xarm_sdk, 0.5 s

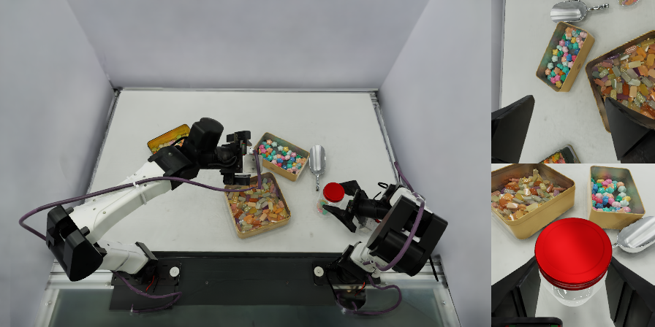R 214 -275 86, 40 68 -62, 88 -47 4, 72. L 256 -3 249, 28 -81 -51, -87 1 -50, 80. Camera -175 10 943, 52 -1 -86, 0 -100 1
right.set_servo_cartesian([214.4, -274.9, 86.1, 175.9, -51.6, 64.9])
right.set_gripper_position(706)
left.set_servo_cartesian([255.8, -2.8, 249.3, -135.8, -44.7, -125.0])
left.set_gripper_position(779)

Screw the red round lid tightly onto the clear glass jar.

right.set_servo_cartesian([204.2, -264.7, 84.3, 180.8, -54.0, 61.4])
right.set_gripper_position(311)
left.set_gripper_position(786)
